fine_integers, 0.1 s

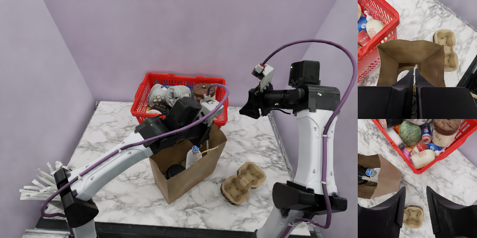R 412 -245 376, 56 62 -54, 74 -68 -1, 40. L 325 -111 310, 49 -70 -52, -79 -61 8, 3. Camera -42 -24 833, 64 3 -76, 5 -100 1
41188,-24547,37590,-22517,-9809,-12237,3961,32481,-11104,30981,21544,-9989,11523,326

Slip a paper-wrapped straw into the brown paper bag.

41189,-24542,37590,-22510,-9818,-12251,3994,32999,-12273,28056,21656,-9919,11055,0
